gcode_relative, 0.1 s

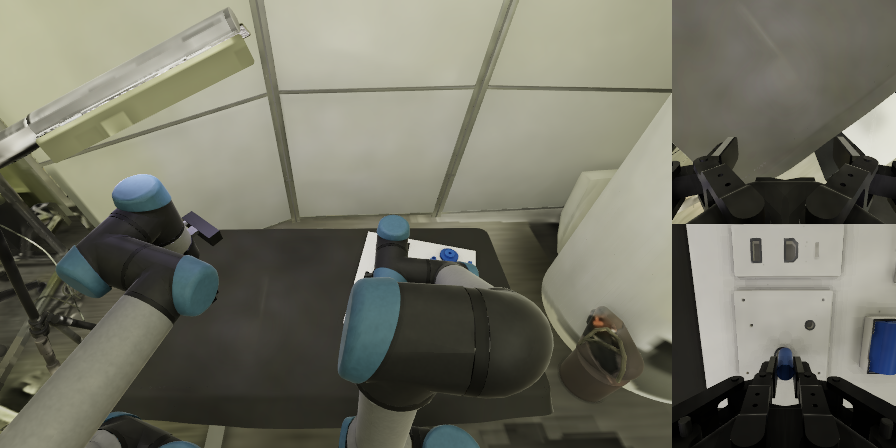R 444 -201 76, 0 0 -100, -31 -95 0, 14. L 331 247 320, 2 -2 -100, -66 -75 0, 85. Camera -113 -48 970, 69 -2 -72, -5 -100 -2

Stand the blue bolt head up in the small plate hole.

T1 G91 G1 X-0.4 Y-0.2 Z0.4 A0.0 B0.0 C0.0 S0.3
